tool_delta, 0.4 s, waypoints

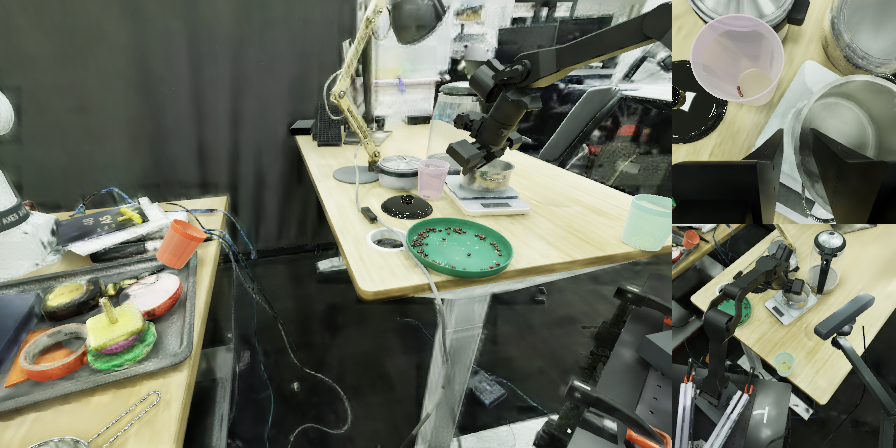R 312 259 733, -17 90 40, 84 -8 53, 23. Camera 337, -1 48 88, 100 2 0

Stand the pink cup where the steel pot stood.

R537482460493507520535
